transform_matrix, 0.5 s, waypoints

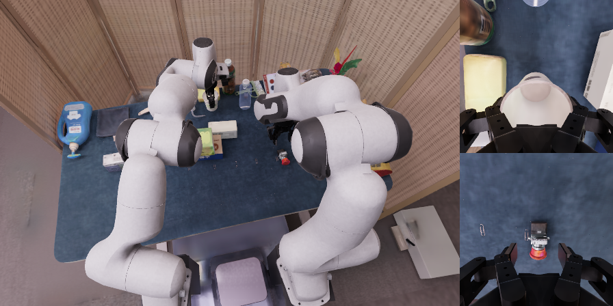R 466 -257 101, -26 -5 -97, 16 -99 0, 54. L 718 29 96, 1 0 -100, -100 -10 -1, 66. Camera -83 4 1101, 46 -3 -89, -10 -99 -2
right matrix: 0.953 0.165 -0.255 0.466 0.158 -0.986 -0.047 -0.257 -0.259 0.005 -0.966 0.101; gripper: 0.054
left matrix: 0.097 -0.995 0.011 0.718 -0.995 -0.097 -0.003 0.029 0.004 -0.011 -1.000 0.096; gripper: 0.066

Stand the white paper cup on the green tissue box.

right matrix: 0.953 0.166 -0.255 0.466 0.159 -0.986 -0.047 -0.257 -0.260 0.004 -0.966 0.101
left matrix: 0.099 -0.995 -0.011 0.629 -0.995 -0.099 0.007 0.060 -0.008 0.011 -1.000 0.184
